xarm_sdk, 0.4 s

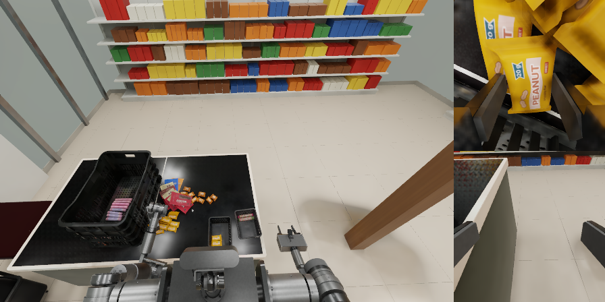R 374 -425 106, 93 -1 -37, -2 -100 -1, 80. L 469 465 19, 8 25 -96, -87 -45 -19, 35. Camera -101 -47 1312, 70 -2 -71, -4 -100 -1
right.set_servo_cartesian([374.4, -425.0, 105.5, -177.9, -68.2, -2.9])
right.set_gripper_position(850)
left.set_servo_cartesian([468.7, 464.7, 19.3, -169.0, 10.6, -60.9])
left.set_gripper_position(372)

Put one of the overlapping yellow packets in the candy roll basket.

right.set_servo_cartesian([374.4, -425.0, 105.5, -177.8, -68.1, -2.9])
right.set_gripper_position(843)
left.set_servo_cartesian([468.4, 465.4, 26.0, -169.0, 10.6, -60.9])
left.set_gripper_position(342)
